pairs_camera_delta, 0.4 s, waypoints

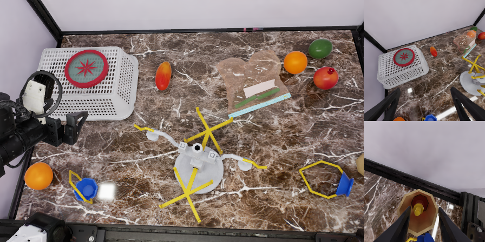R 547 87 694, 71 14 69, 28 84 -46, 52. L -266 -27 647, 34 -45 83, 92 32 -21, 94. Camera 850, -7 -41 -91

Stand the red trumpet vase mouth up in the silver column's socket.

R: position x=-4 y=-8 z=+8 rotation rx=+2.1 ry=-1.9 rz=-0.8 grip=+1 | L: position x=+0 y=+0 z=+0 rotation rx=+0.1 ry=+0.0 rz=+0.0 grip=+1
